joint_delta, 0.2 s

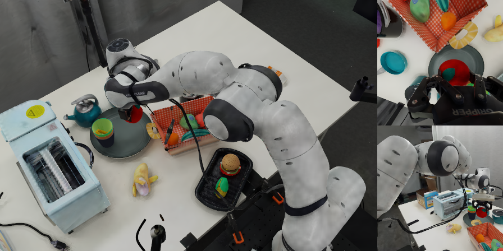R joints 4 43 5 -82 -4 126 -19, 718 92 141, -1 -1 -100, -49 87 0, 69. Camera -29 460 1233, 43 -37 -83, -66 -75 0

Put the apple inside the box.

R497496504502502492494460
